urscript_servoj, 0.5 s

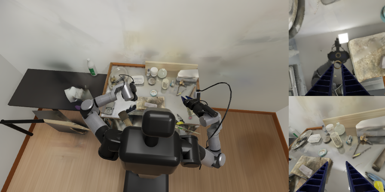R joints -3 -43 -27 -138 -70 68 -75, 418 -245 191, 81 44 -40, 33 -89 -32, 41. L joints -66 61 -47 -112 67 89 35, 426 170 66, 33 -4 -94, -14 -99 -1, 19. Camera -190 26 1240, 49 3 -87, 8 -100 1
servoj([-0.0548, -0.7585, -0.4772, -2.4014, -1.2261, 1.1927, -1.3143]) # right
rq_move(155) # right
servoj([-1.1463, 1.0636, -0.8250, -1.9539, 1.1679, 1.5539, 0.6091]) # left
rq_move(207) # left

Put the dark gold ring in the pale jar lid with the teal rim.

servoj([-0.1256, -0.7835, -0.4356, -2.3681, -1.2432, 1.2385, -1.2013]) # right
rq_move(156) # right
servoj([-1.2684, 0.9502, -0.8282, -1.9688, 1.1991, 1.6421, 0.5522]) # left
rq_move(244) # left
